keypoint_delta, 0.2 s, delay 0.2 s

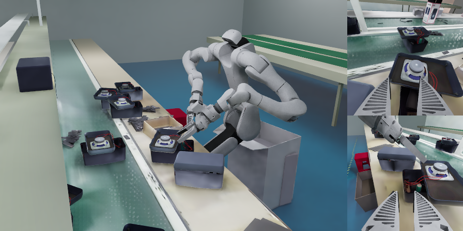R 114 738 1784, -12 55 -82, -99 -4 11, 38. L 35 706 1613, -76 65 6, 0 -9 100, 73. Camera 869, 0 34 94, 100 0 0

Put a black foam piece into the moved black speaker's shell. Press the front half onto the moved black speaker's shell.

R492502549508500499494505504 L480496537477486479494478470
